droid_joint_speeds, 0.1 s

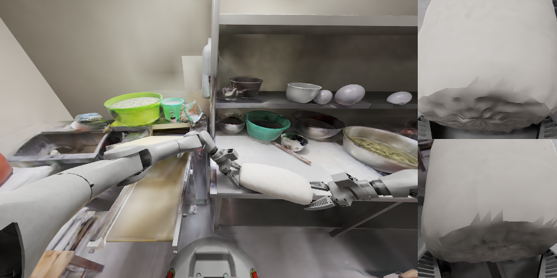R joints -36 -88 -55 -60 55 34 69, 382 -465 19, 27 63 -72, 93 -37 3, 120. L joints -9 19 78 -66 -23 13 -58, 492 -163 16, -15 -67 -73, -97 25 -3, 119. Base. Camera 52 26 615, 81 0 -58, 0 -100 1

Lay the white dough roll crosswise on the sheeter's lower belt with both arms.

[0.00, 0.00, 0.00, 0.00, 0.00, 0.00, 0.00, 0.00, 0.00, 0.00, 0.00, 0.00, 0.00, 0.00, 0.00, 0.01, 0.000, 0.000, 0.00]
